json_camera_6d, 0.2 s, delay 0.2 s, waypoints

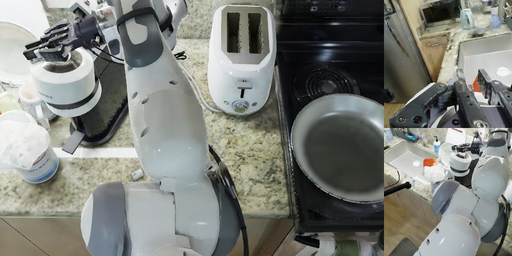R -348 -167 897, -95 29 10, -13 -69 71, 24. Camera 1047, 0 -50 -87
{"arm": {"position": [-0.348, -0.167, 0.897], "rotation": [-0.277, -0.662, -0.697, -0.134, -0.692, 0.710], "gripper": 0.024}}

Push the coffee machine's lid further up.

{"arm": {"position": [-0.354, -0.149, 0.873], "rotation": [-0.310, -0.575, -0.757, -0.074, -0.779, 0.622], "gripper": 0.025}}
